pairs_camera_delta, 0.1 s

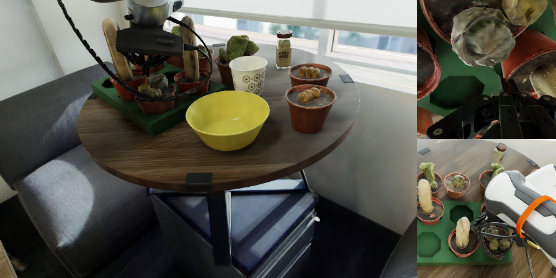R -166 -181 756, -19 52 84, -98 -2 -21, 4. Camera 379, -11 -80 -59

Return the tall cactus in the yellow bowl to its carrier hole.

position x=+5 y=+8 z=+11 rotation rx=+0.9 ry=+0.3 rz=-1.1 grip=-4
